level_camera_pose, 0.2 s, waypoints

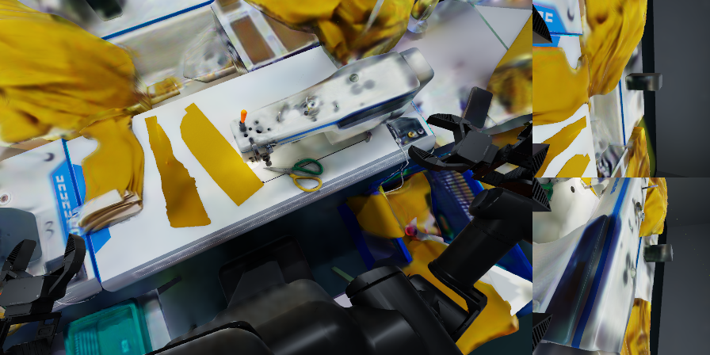R 369 497 226, -77 30 57, 60 2 80, 94. L -480 495 -19, -12 26 96, 99 -1 13, 94. Camera 699, 0 98 21, 100 0 0
R592624306423530557560502580094 L380624245488526596599499513094

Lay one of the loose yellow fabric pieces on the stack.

L382622251489522597599498512094
